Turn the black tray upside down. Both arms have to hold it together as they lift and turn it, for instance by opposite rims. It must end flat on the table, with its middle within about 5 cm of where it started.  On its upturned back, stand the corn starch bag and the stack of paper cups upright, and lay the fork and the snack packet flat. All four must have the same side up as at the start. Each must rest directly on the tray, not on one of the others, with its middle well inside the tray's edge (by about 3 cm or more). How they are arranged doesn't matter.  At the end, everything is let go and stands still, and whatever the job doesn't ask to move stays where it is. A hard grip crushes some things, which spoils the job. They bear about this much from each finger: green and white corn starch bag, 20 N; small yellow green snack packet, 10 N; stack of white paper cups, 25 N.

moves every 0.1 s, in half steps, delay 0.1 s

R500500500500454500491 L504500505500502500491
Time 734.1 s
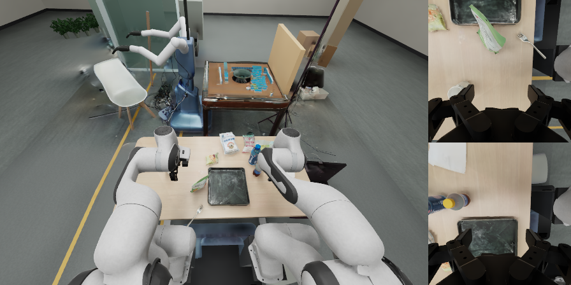C551 R585703360500600498499498400085e586617243 L458701357501600499500499400085e459617239

R500500500501406502491 L507500508499504498491
R500500500500392504494 L518500521500506496494
R504500499499394503500 L526502531500510494500
R496500501499434503500 L537504544499514492500
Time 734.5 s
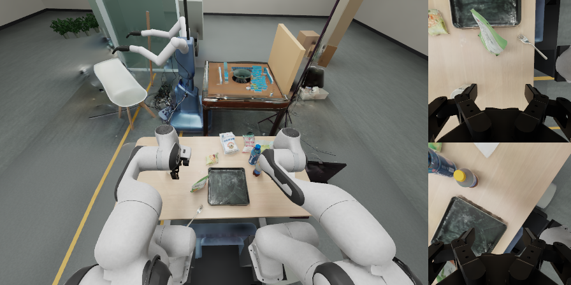C551 R584703360501600498569498428076e592617244 L461701360503600500495500400076e458615244

R489500504497472503500 L545506552498516490500
R481500505495474504500 L547510557498518488500
R474504503493466505500 L546512556498518488500
R480502503497478503500 L528508536499512492500
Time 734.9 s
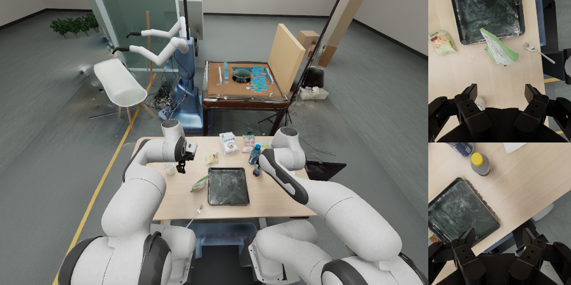C551 R580703361499600496584499447076e596616246 L471703371510599497482499402076e456611255

R485504499496480501500 L530510536499512492500
R482508496494470502500 L539514541498514490500
R483508495494478502500 L534516541497510492500
R486508497495478504500 L532522541496512495500
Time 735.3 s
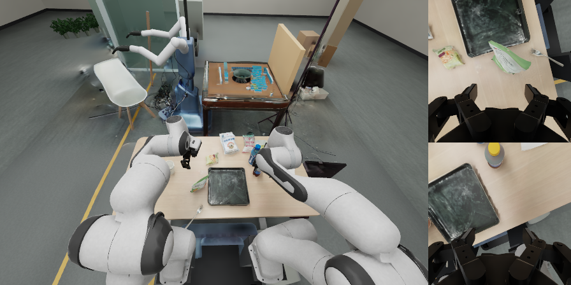C551 R577705360499600492592498461076e598615249 L477706379515599495474499404076e457609267

R486510490495470504500 L534520541497516492500
R486510490494478502500 L532518535499512492500
R486516490496478500500 L531528538497510492500
R487518488494470502500 L533528537497514491500
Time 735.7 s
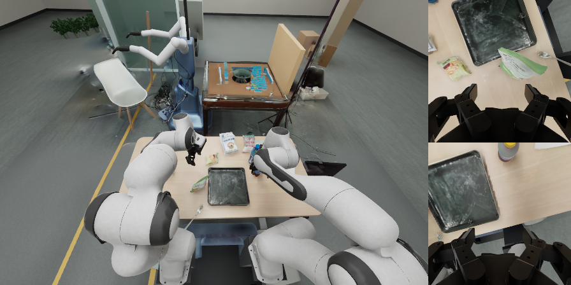C551 R574707358499599489598499480076e600615251 L483711386519598492464500407076e458608279

R490516489494478502500 L529524534497512492500
R491520488496480500500 L530534536497512492500
R491524486496472500500 L529536534497514492500
R488524485496478500500 L526532529495512493500
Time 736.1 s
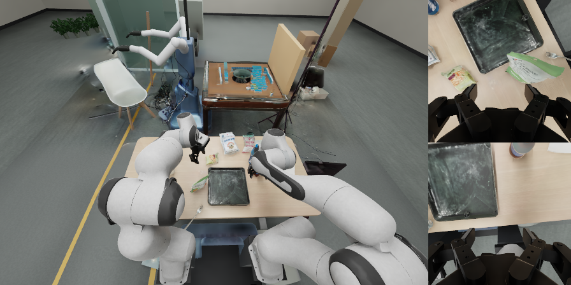C551 R571711355501599485600499499076e601614253 L490717392523596488455500411076e460610290

R493524488496478500500 L525540533495512493500
R496528484494470500500 L527544528497514491500
R494528483494476500500 L522540524497512492500
R493532488496478500500 L522550524496512495500
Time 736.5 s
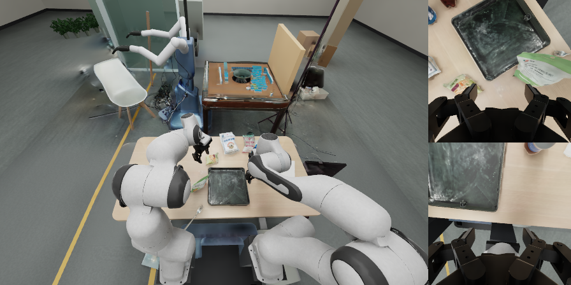C551 R569717351504598482599499517076e602614255 L494727398526595483447499415076e463613302

R496534484496474500500 L522550524495514493500
R496536482496478500500 L520550520495512493500
R496538484497476499500 L516556522495510493500
R499542485496472500500 L514556516497512492500
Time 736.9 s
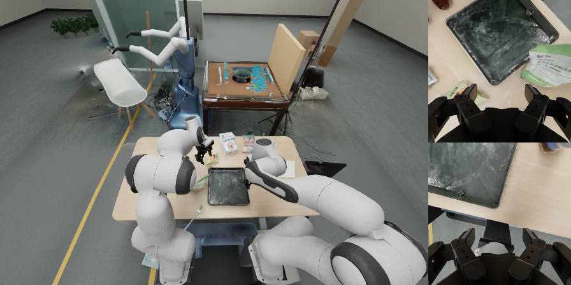C551 R569723348508598480594500535076e602613258 L498737402528593478439499421076e466618314

R496542484495478498500 L514554514495512493500
R499552485497474497500 L511556513496510495500
R500558483497468497500 L509548512496510495500
R500548483497478499500 L504532505499506496500
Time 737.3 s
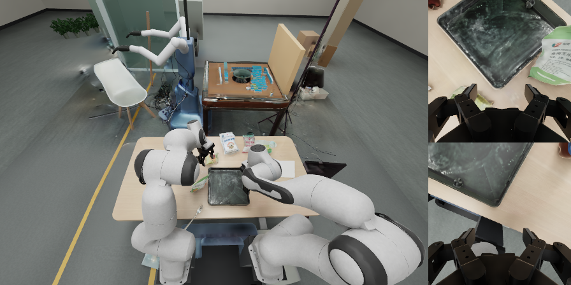C551 R568734344514597479584499554076e601612262 L500748404529592472433499426076e467623322

R500542489497482499500 L501520504
R502534495497482499500 L503506503
R503544490497484497500 L504506500499502498500
R502538493497486499500 L502510499
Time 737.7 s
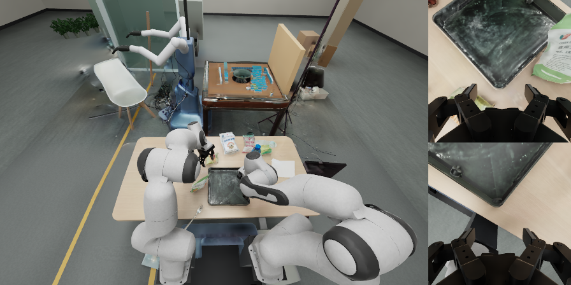C551 R568742341518596479577500564076e599611266 L500751404530591472431500427076e468625324

R501522497497490499500 L503508501
R501516497500492500500 L503504503
R501518497499492498500 L503502503
R501518497499494498500
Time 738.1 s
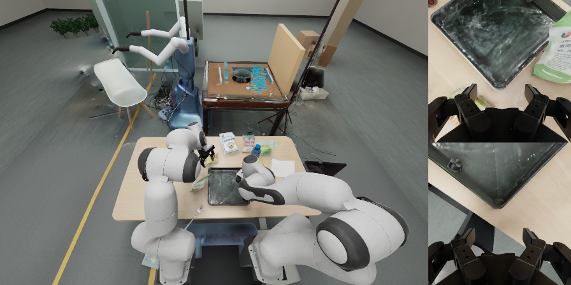C551 R569746340520596479572500569076e596610271 L500752404530591472431500427076e468626325

R502516499497494499500
R500514500500494500500
R502514499500494500500
R501514497
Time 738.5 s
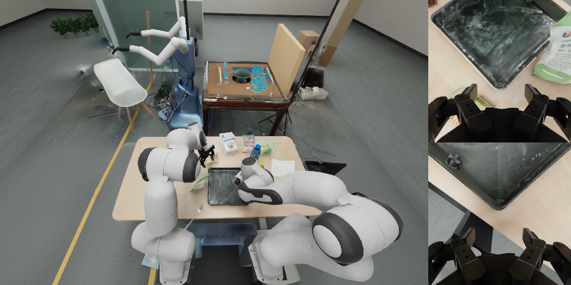C551 R569749340521596480569500572076e595609273 L500753404530591472431500427076e468626325

R502508499
hold
hold
hold
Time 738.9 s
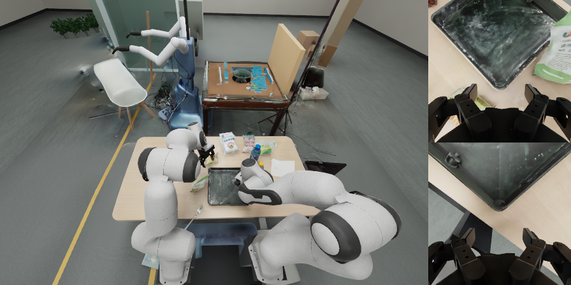C551 R569750339521596480569500572076e593609277 L500753404530591472431500427076e468627326

R499530503 L502528499
R497560503 L504556500
R498558501 L504554500
R499554503 L505548502
R498552505 L503544503
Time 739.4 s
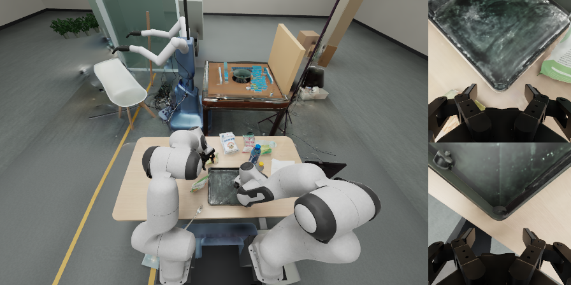C551 R568760340521596480569500573076e585609288 L501763404530591472431500427076e469631331

R501560502 L500552500
R498550501 L500548500
R492516507 L506514498
R489502510 L511496494
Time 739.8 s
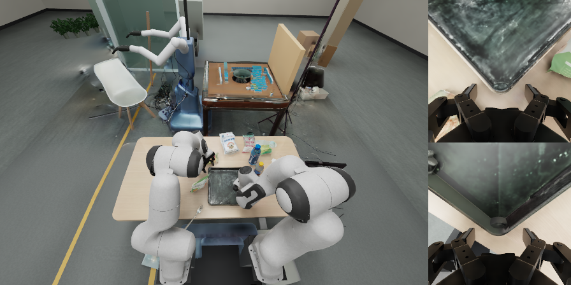C551 R568770340522596480569500573076e578610297 L501772404530591472431500427076e470634334

R490496508500500500484 L506492493500502500484
R493492505497500499484 L500490496500502500484
R494494502497500499487 L497492497500500500487
R495496504 L498494494
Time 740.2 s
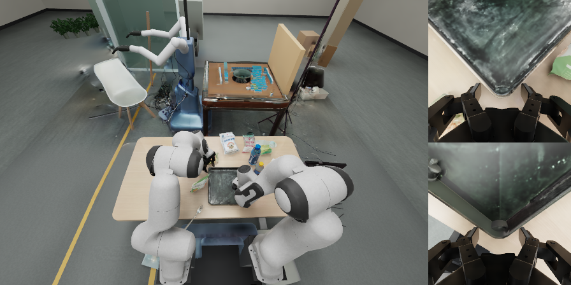C551 R567769341522595479569500573060e578611297 L502770404530591472431501428060e470634334

R491500505 L505498490
R492500507503500501500 L509498490
R491500510 L510496488496502501500
R489498510503500503500 L513496484
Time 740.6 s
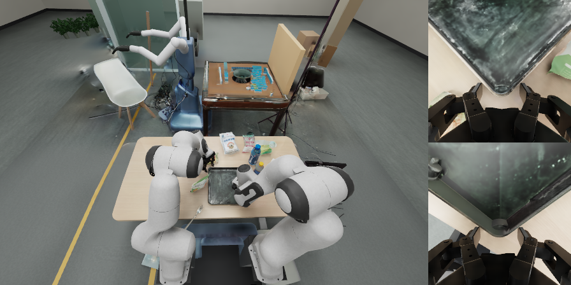C551 R567769341522595479569500573060e578611297 L502770404530591472431501428060e469634334

R488498513 L515496484
R487498516506500504500 L517498481495500498500
R493488528506496504500 L517488483495496498500
R503478542506490504500 L520478484495492498500
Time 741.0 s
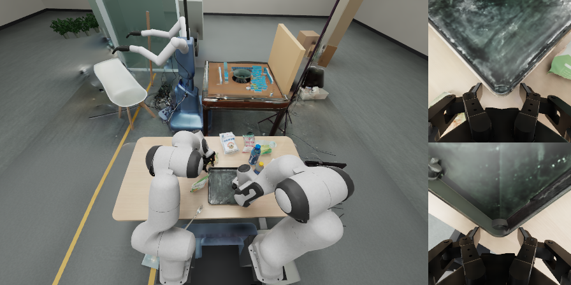C551 R567768342522595479568500573060e579610296 L502770404530591472432500427060e469633333

R522454571506482504500 L524454491495484498500
R531438589506476504500 L527440492492478496500
R530428600505474509500 L528430494488476496500
R523428596504476511500 L527430492485478495500
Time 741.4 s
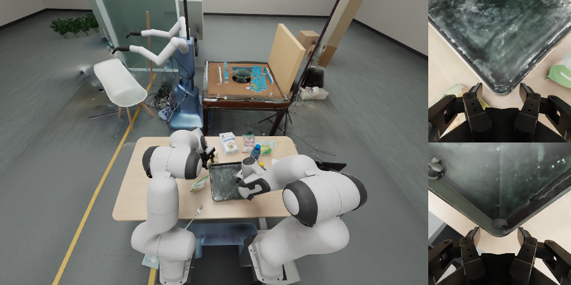C551 R576758355523596483556502583060e584609292 L502759407535590475444499417060e468630330

R502456563503486509500 L527458488490488495500
R485484529505496507500 L527486481492498496500
R473502508506500504500 L525506476495502498500
R475500513506500504500 L525500482
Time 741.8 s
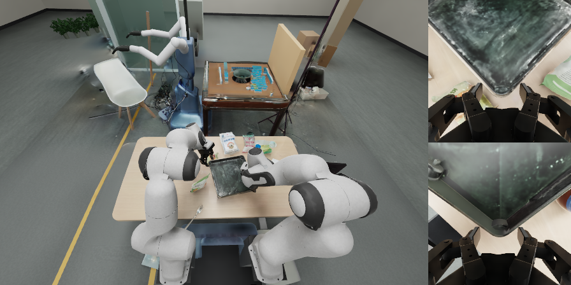C551 R580753360521596483551504586060e587609290 L503755407537589474448496414060e467627327

R477494519505500502500 L526492484
R478494516 L527494481
R478496515 L527496481
R476496517505500502500 L527496481
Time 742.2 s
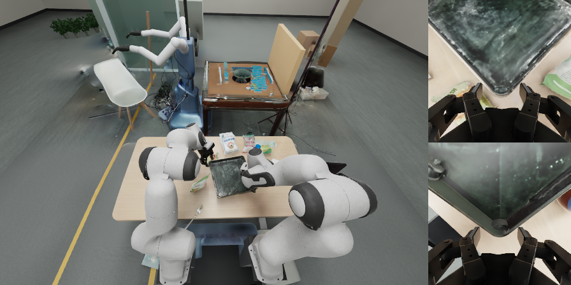C551 R580753361521596483551504586060e587609289 L503754407537589474448497414060e467627327

R476496517506500504500 L527496481
R489462545504492511500 L526462490488492496500
R502430574501484519500 L526428497481484494500
R504400586498482529500 L527396505472482489500
R493400573494488530500 L525396504470486488500
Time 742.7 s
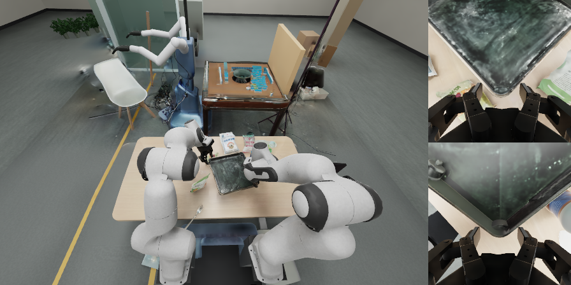C551 R584742371513598483543510590060e589609288 L503742410542586470457490410060e465627327

R479406559490494536500 L520406503465488485500
R476406556489496538500 L517408506465488485500
R472410553487500541500 L518408508462488484500
R469416548487502539500 L516410509462488484500
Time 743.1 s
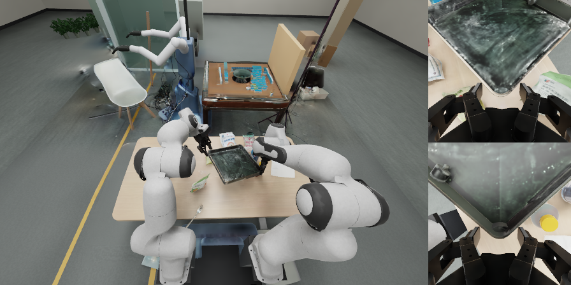C551 R584723380489596475535528589060e591609289 L501724413553573457465472410060e461630331

R466422542485504540500 L514416508462488484500
R465422545485506540500 L512420510463488486500
R466430540482508539500 L512426509464488488500
R465436538481510537500 L512432510465488487500
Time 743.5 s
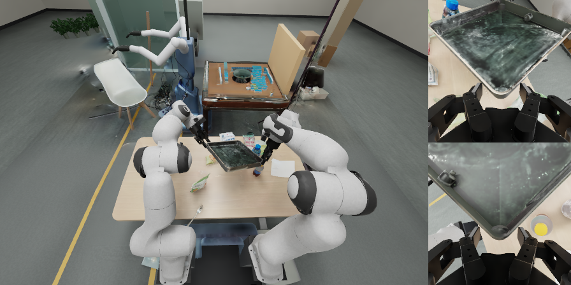C551 R583707387465586464530547583060e587611299 L499708416564556447471453417060e456637338

R464448535481512537500 L510444509465486487500
R463452533483514536500 L509450507465486487500
R465468528483516534500 L509464507466486489500
R465478526480516533500 L509474507466486489500
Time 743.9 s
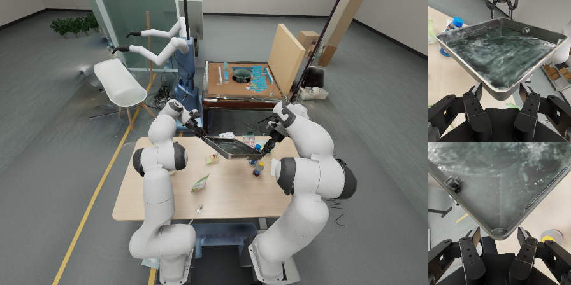C551 R580699391443570458524564573060e584616312 L496699419574537444476436427060e451645343

R467490521479518531500 L510486503467486491500
R468496518481518530500 L510494503468488493500
R470496511481522528500 L512496498468488495500
R471496508480524527500 L512494498468486495500
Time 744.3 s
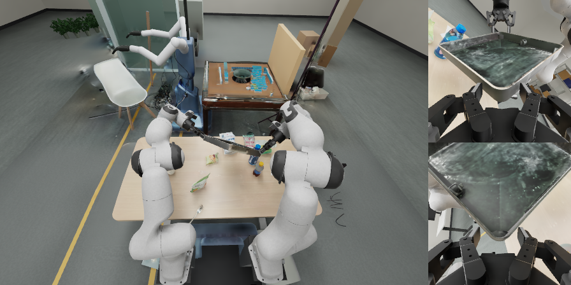C551 R577699393425551458520578559060e584620321 L495699420582521446481422441060e447649345

R474496505480524527500 L511496496469486497500
R474496503479522525500 L511496496469486497500
R475496503479524525500 L513494495470486498500
R477498500479524523500 L512496493472486500500
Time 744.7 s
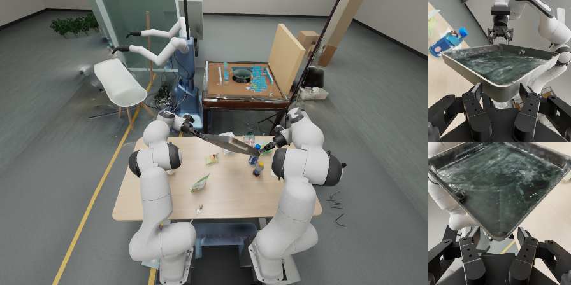C551 R576699393412531465515589543060e587622324 L494699421588507453485411457060e445649345

R477496500478526521500 L514494493473486501500
R477498502477526519500 L514494493471486502500
R477496502479528518500 L514496493472486504500
R478496499478526516500 L514496491472486504500
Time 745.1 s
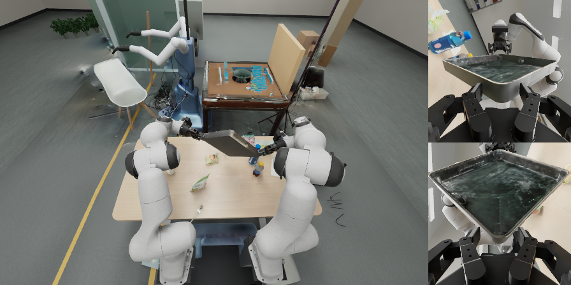C551 R574699391403514479509596525060e588622324 L493699421593500463490404475060e444644342

R480496499478526515500 L516496492472484506500
R482494502476526515500 L516496492472484506500
R482496502475528513500 L516496492473486508500
R481496501477528513500 L518494491473486508500
